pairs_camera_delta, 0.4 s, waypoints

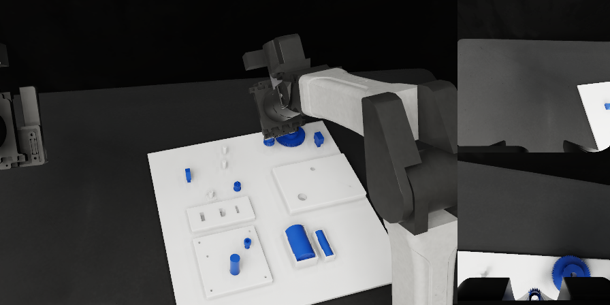R 81 -33 906, -20 7 98, 95 -23 21, 13. L -302 8 653, -9 -10 99, 99 -11 8, 74. Camera 706, 0 -67 -74

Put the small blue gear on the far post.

R: position x=-80 y=-7 z=-20 rotation rx=+4.6 ry=-7.1 rz=-5.0 grip=-13 | L: position x=+0 y=+0 z=+0 rotation rx=-0.1 ry=+0.0 rz=+0.0
